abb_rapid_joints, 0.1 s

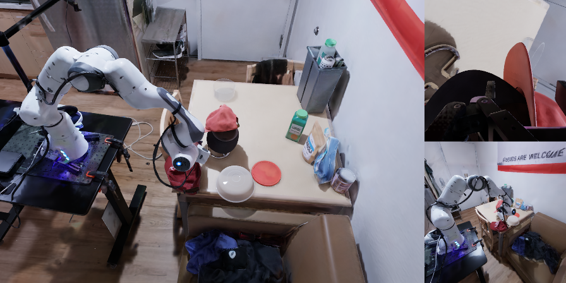R joints 8 43 -14 -104 76 106 -78, 605 161 188, 0 87 -50, -38 46 80, 62. Camera 825 -733 1253, -10 63 -77, 98 18 1
MoveAbsJ [7.9,42.9,-13.8,-103.8,76.3,105.7,-78.2], vmax, fine, tool0;
g_MoveTo 62.4;

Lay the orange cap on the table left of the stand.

MoveAbsJ [8.1,42.7,-13.7,-104.1,76.4,106.1,-78.1], vmax, fine, tool0;
g_MoveTo 62.9;
